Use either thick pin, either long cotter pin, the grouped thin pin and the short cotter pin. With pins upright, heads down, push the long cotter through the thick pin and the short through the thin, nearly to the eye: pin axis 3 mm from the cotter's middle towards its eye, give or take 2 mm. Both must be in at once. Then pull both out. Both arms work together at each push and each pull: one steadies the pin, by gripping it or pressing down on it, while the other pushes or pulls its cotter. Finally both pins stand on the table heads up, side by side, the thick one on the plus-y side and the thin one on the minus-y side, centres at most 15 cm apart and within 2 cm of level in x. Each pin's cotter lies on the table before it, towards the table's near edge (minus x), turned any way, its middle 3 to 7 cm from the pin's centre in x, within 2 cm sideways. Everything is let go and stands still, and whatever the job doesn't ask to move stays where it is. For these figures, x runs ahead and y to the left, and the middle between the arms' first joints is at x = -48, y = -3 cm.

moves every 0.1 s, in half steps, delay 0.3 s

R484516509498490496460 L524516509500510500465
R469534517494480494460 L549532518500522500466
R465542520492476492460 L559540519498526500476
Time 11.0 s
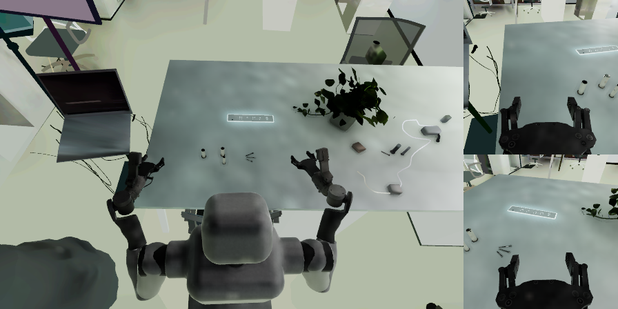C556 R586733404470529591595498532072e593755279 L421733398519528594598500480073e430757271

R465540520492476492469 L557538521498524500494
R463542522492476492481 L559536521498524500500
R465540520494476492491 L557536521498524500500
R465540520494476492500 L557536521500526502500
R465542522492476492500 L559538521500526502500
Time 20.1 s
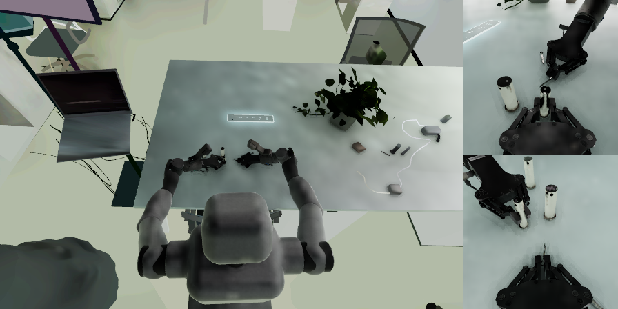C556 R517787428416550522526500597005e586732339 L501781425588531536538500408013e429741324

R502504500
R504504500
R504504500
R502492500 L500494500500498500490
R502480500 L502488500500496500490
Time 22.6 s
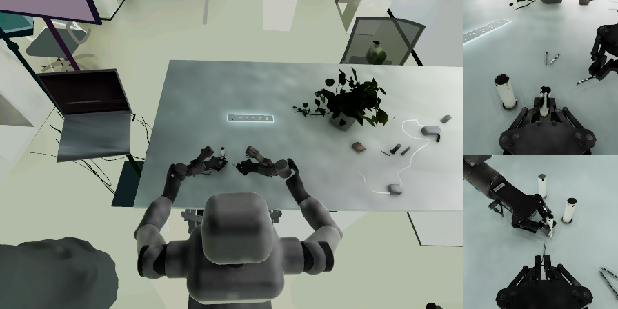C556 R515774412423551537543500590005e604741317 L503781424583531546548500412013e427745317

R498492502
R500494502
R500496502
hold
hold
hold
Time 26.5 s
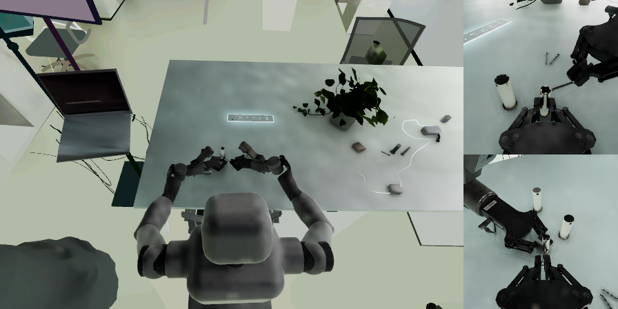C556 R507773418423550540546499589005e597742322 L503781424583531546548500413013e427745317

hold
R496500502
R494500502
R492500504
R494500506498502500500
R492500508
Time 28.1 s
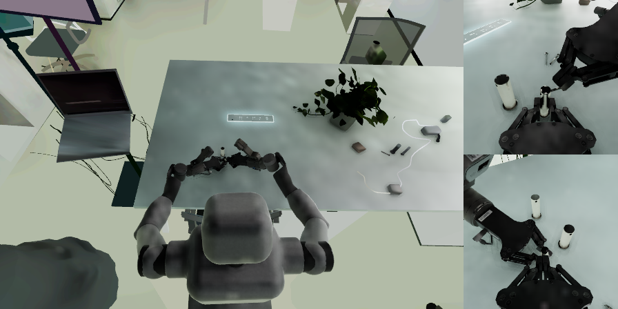C556 R502772422423550540546500589001e592741326 L503781424583531546548500413013e427745317

R500500500
hold
hold
hold
R502502502500500500514
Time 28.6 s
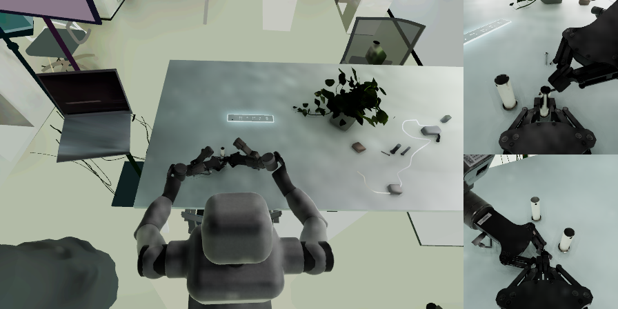C556 R501772422423550540546500589001e591741327 L503781424583531546548500413013e427745317

R502502502500500500511
R500500500500500500507
hold
hold
hold
R504500498
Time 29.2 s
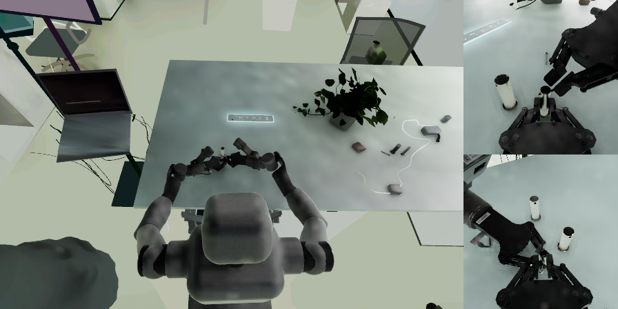C556 R501772423423550540546500589012e592741326 L503781424583531546548500413013e427745317

R510502494
R512504493
R512506493
R512504493
R510506494
R506502498
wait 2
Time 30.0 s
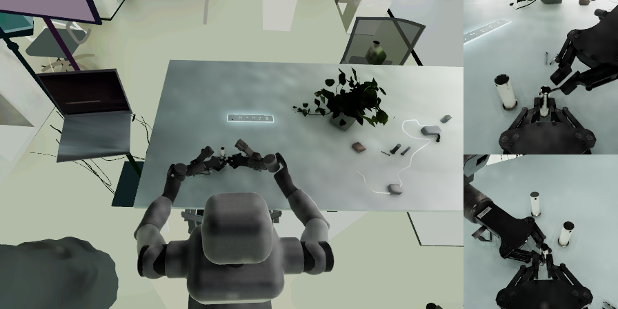C556 R504774421424550540546500589012e593742325 L503781424583531546548500413013e427745317

hold
R502500500500500502493
R500500500500500502493
hold
hold
hold
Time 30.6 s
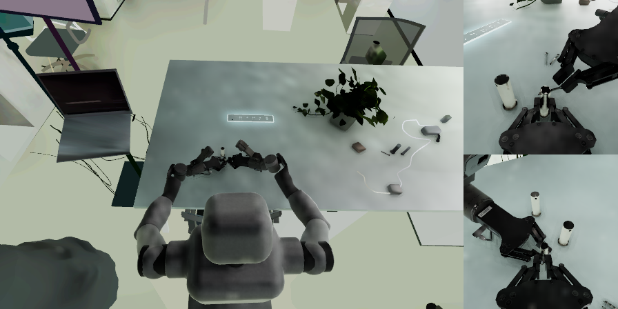C556 R504773421423550540546500589005e594742325 L503781424583531546548500413013e427745317

hold
R500502498500500500506
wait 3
R500500500
R498500502
R494500504
R490500508
R488500509
R500500500
R500500500 L504500496
L504500498
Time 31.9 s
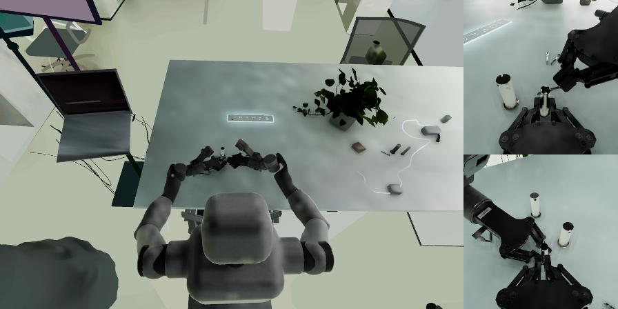C556 R503773422423549540546500589005e593742325 L502781424583531547549500413013e427745317

hold
hold
R498500502496500494500
R500498502489500486500
R498498502494500490500
R496498504
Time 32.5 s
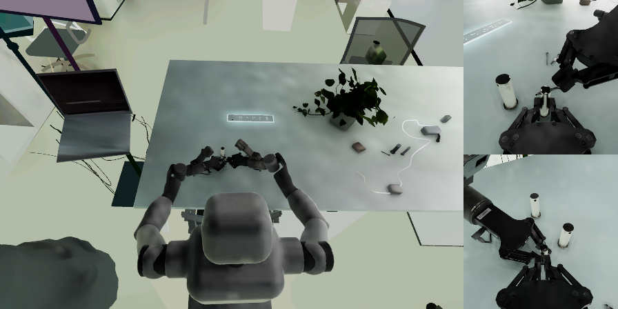C556 R503773422424551540546501589005e592741326 L502781424583531547549500413013e427745317

R492500504
R490500506
R492500506
R494500506
R496500502
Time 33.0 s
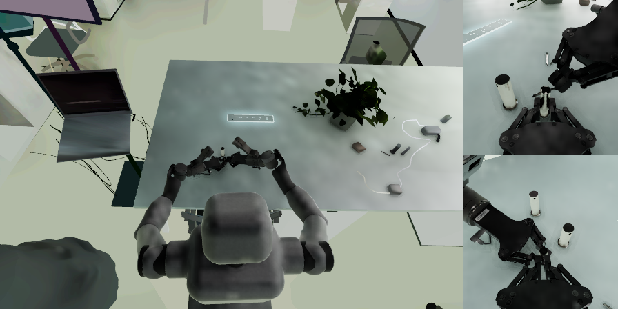C556 R502773423426555538546501589005e591740328 L503781424583531546549500413013e427745317

hold
R500500500
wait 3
R500500500500500500514 L500500498500500500526
R500500500500500500508 L500500498500500500526
R500500500500500500505 L500498500500500500521
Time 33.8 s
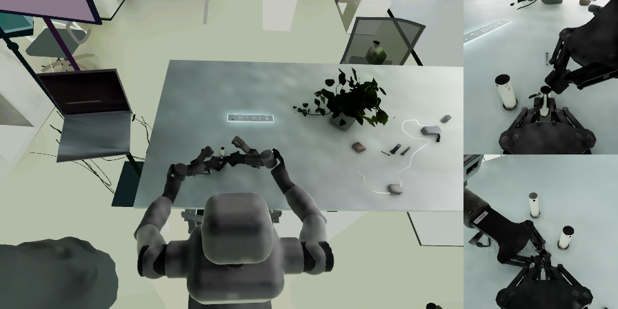C556 R501773423426555538546501589005e590740329 L503781424583531546549500413013e427745317

L498490506502498500505
L498490504
L498494504
hold
R510490496 L478490491
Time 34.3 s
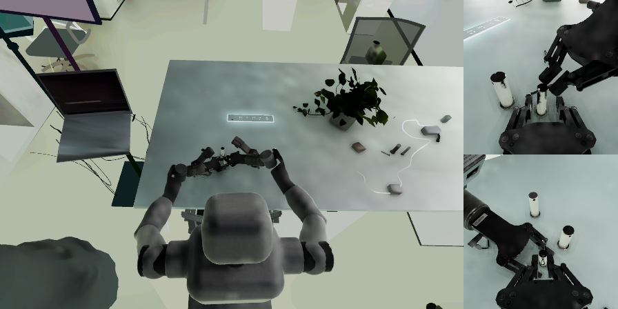C556 R501773423426555538546501589014e591740329 L503782424583531546549500413038e426745316

R520482491 L457478478
R536482496 L451460478
R544490500500498500500 L459446484
R552500508500496498500 L466434498502496500500
R555506514500496498500 L466432506502494500500
